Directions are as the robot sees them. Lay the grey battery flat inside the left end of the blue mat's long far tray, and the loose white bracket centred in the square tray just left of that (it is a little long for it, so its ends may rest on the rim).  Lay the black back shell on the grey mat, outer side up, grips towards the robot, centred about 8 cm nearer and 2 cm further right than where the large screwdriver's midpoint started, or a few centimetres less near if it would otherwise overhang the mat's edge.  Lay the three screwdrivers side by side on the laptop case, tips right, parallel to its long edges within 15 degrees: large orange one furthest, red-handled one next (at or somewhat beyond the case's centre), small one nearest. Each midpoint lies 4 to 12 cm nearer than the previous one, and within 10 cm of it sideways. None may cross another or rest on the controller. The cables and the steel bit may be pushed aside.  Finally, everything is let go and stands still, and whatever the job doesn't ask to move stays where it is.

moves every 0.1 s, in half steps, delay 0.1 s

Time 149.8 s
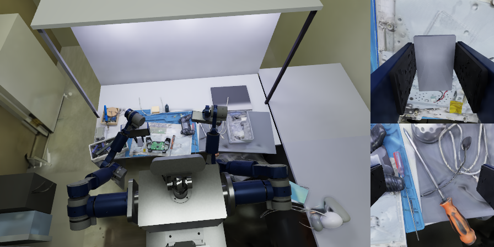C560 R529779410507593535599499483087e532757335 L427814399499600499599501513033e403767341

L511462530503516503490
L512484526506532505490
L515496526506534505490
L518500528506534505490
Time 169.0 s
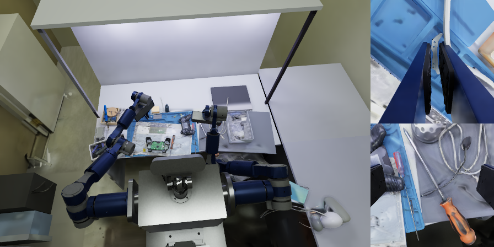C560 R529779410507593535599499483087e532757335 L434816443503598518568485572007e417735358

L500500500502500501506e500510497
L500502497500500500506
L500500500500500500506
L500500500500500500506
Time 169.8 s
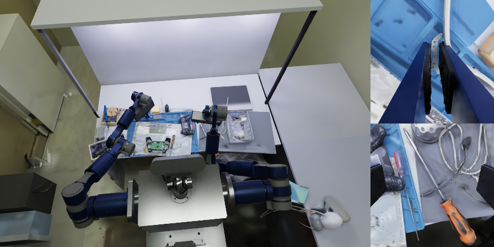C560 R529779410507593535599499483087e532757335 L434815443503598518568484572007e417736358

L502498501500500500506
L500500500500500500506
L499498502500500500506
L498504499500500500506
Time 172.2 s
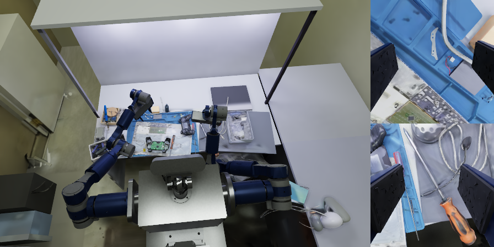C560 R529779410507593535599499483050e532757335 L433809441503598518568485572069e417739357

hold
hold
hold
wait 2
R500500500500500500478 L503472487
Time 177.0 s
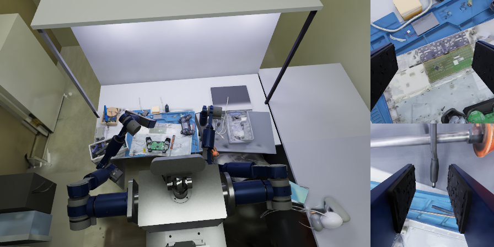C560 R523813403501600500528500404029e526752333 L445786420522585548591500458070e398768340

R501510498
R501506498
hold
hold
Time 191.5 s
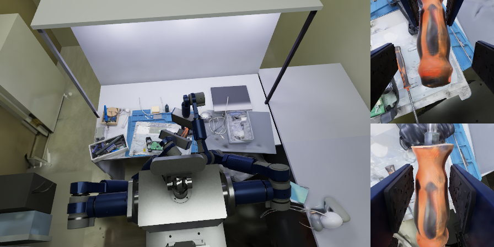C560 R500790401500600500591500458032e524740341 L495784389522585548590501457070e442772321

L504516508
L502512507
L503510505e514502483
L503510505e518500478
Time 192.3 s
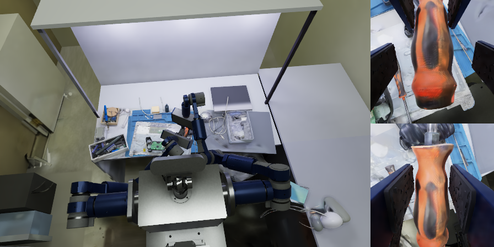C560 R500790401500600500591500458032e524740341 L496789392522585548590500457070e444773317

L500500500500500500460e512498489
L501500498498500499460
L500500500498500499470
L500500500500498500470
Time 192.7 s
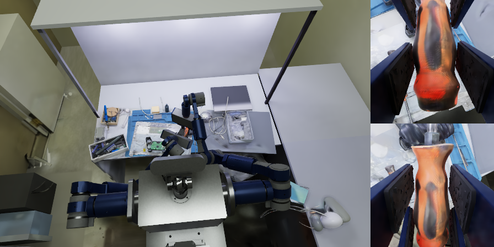C560 R500790401500600500591500458032e524740341 L496790392522585548590501457038e446773316

L500500500500498500470
hold
hold
hold
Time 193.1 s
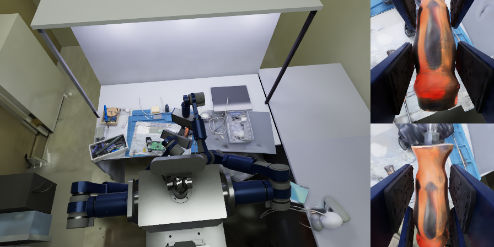C560 R500790401500600500591499458032e524740341 L496790392522585548590501457038e446773316

hold
R500500500500500500529
R500500500500500500529
R500500500500500500515
hold
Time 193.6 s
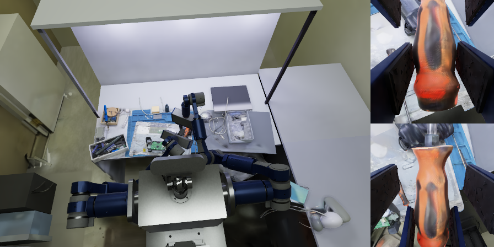C560 R500790401500600500591500458060e524739341 L496790391522585548591500458038e446773316

hold
hold
R501472511500496500513
R505444522501492498513
R508444525501492498500
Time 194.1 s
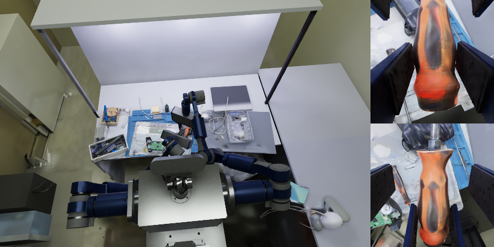C560 R500785402500600500591500459071e524737343 L496790391522585548591500458038e445773316

R502468525501486498500 L470498498500504500490
R500488526503480500500 L442496498500508500490e487516484
R500494526503478500500 L430498499500506500490e487516484
R499496517501486498500 L457500498
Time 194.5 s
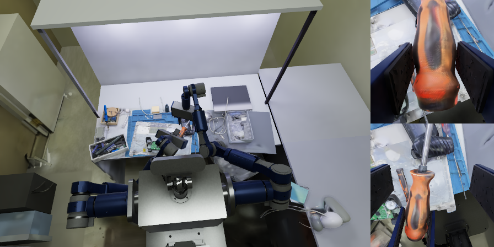C560 R500779407501600501595500469073e526732348 L489789392523585547589501455038e444775315

R499504520503486500500 L454498498500504500490
R500514526503480500500 L439498499500508500490
R500518528501478498500 L429496501500506500490
R499512517501488498500 L456498500
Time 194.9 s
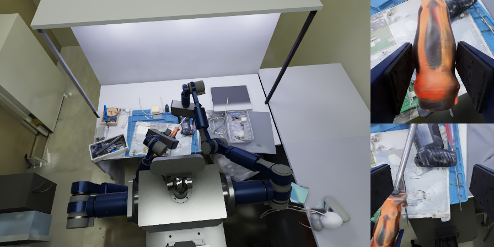C560 R500781412501600503599499484073e528730351 L476789391526585546587500451038e439777314

R497524519502486501500 L456498500500504500490
R497542526502480501500 L439498499500508500490
R500550528503478500500 L429496498500506500490e476506506
R502530517503486500500 L456498500e490502502
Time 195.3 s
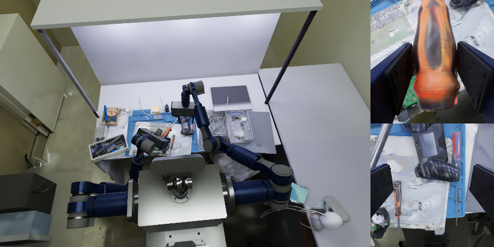C560 R499787417500600505600500498073e531730354 L464788391527585545585500447038e434779316

R499534517503486500500 L456498500500504500490
R496550523503480500500 L440496500500508500490
R500558526503478500500 L429494501500506500490
R502538517500486500500 L456496500
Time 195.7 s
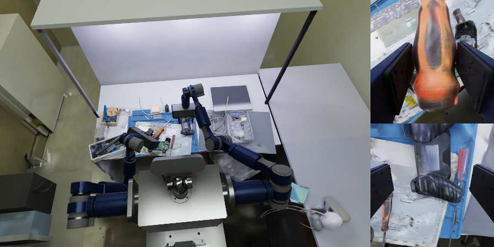C560 R499796422500600507599500511073e533732356 L453788391530585543583500444038e430780317

R501512506 L456498500500504500490
L442496498500508500490
L436496499500506500490
L456496500
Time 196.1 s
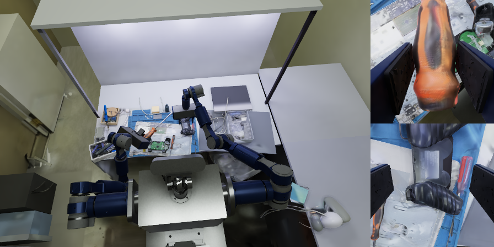C560 R499800423500600506599499516073e535732357 L443787390531585542581500441038e425780320

L463498501500504500490
L463498501
L467496499500504500490
L474496500
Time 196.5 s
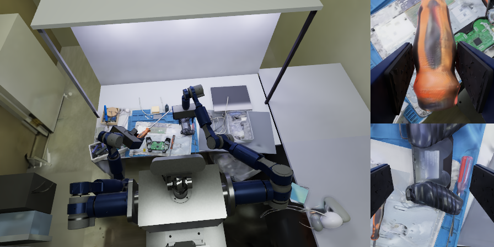C560 R499800423500600506599499516073e535732357 L433787390533585541578500438038e419780322

L479498501
L483500499
L486500498500502500490
L490498499
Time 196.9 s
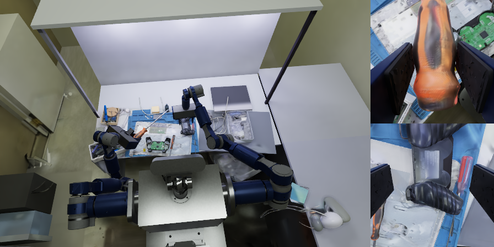C560 R499800423500600506599499516073e535732357 L429786390533585540578500437038e417780323

L492498501
L490500499
L490500499500502500490
L492500501
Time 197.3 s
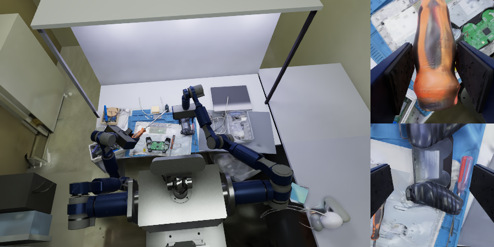C560 R499800423500600506599499516073e535732357 L427786390534585540577500436038e415779324

L496500502
hold
hold
hold
R497520503500500500491
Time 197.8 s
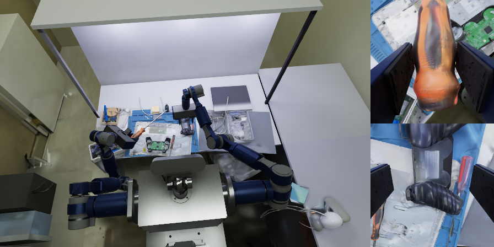C560 R499800423500600506599499516073e535732357 L426786390534585540577500436038e415779324

R495536503500500500491
R495534503
R496522502
R499518502
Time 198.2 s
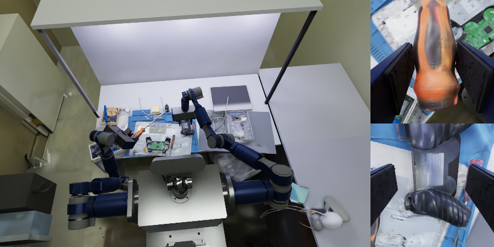C560 R498806424500600506599500516065e536732358 L426786390534585540577500436038e415779324

R500518503
R502516501
R500512500
R500512500
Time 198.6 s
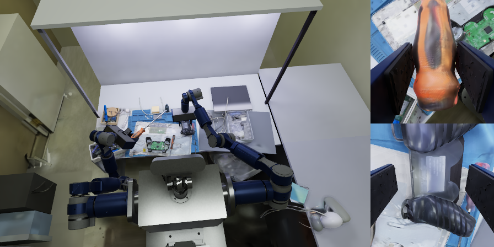C560 R498809424499600507599499516065e537731359 L426786390534585540577500436038e415779324

R500510500
R500510500
R499510502
R502506501
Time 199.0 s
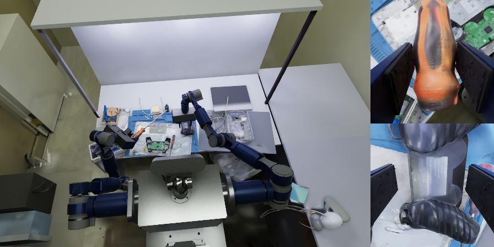C560 R498811424499600507599500516065e537732359 L426786390534585540577500436038e415779324

hold
hold
hold
hold
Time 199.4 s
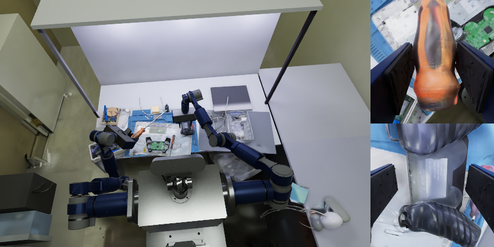C560 R498812424499600507599500515065e537731359 L426786390534585540577500436038e415779324

R500504500
R501508498
R503510500
R503506500
R501506498
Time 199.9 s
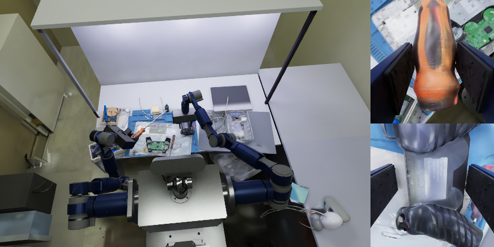C560 R498813424499600506599500515065e537732359 L426786390534585540577500436038e415779324

R500510500
R500512500
R500506500
hold
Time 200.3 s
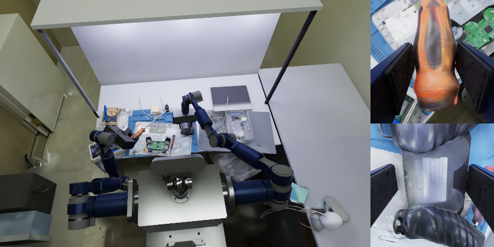C560 R498815424499600507599500515065e538732359 L426786390534585540577500436038e415779324

hold
R500498500
R500496500
hold
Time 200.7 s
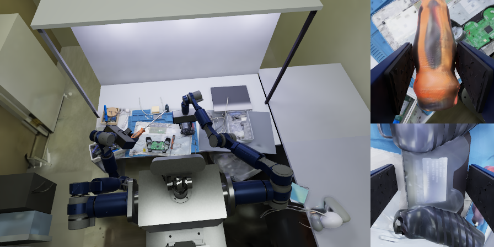C560 R498814424499600507599500515065e538732359 L426786390534585540577500436038e415779324

R501500498500500500460
R500500500500500500460
R500500500500500500460
R500500500500500500460
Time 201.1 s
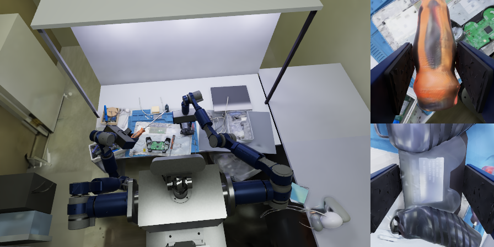C560 R498814424499600507599500515057e538733359 L426786390534585540577500436038e415779324

R498500499500500500460
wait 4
R504470498500504500490
R505440497500510500490
R501452498500508500490
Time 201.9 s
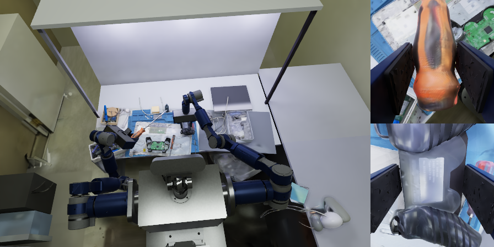C560 R499811424500600506599500513057e537734358 L426786390534585540577500436038e415779324

R510468491500514500490
R521464484502524501490
R528476482502532501490
R531494479500536500490
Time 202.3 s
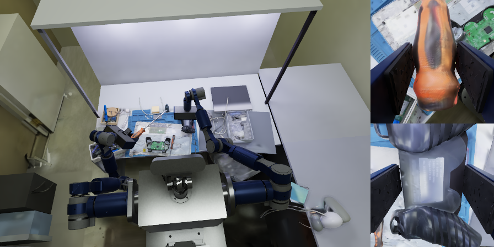C560 R502802422500600507600500498057e534737354 L426786390534585540577500436038e415779324

R533500476500536500490
R533502476500536500490
R533502476500536500490
R533502476500536500490
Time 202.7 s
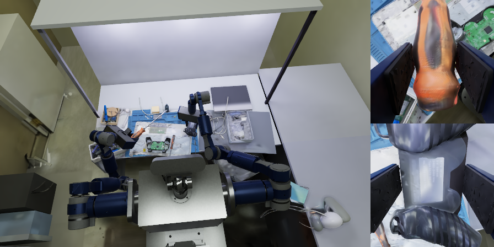C560 R509802417502600507596500471057e533744348 L426786390534585540577500436038e415779324

R533502476500536500490
R533502476500536500490
R532502477500536500490 L508506522500516500490
R531504479500536500490 L514514546500530500490
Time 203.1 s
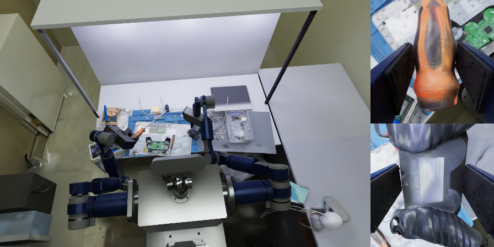C560 R517802412504600506584500445057e531749343 L426786391535585539575500434038e414779325

R529506480500536500490 L515516551500532500490
R529506477500536500490 L516514552501532498490
R529506477500536500490 L516516552498532499490
R532510477500536500490 L515514551500532500490
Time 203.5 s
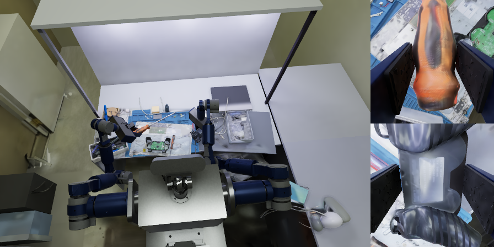C560 R523803407506600505566500425057e530752339 L430790402544585529556499417038e408775331

R534512478500536500490 L515514551500534500490
R532514477499536502490 L515514551500534500490
R531516479499536502490 L513512553500532500490
R529516480500536500490 L513514550500532500490
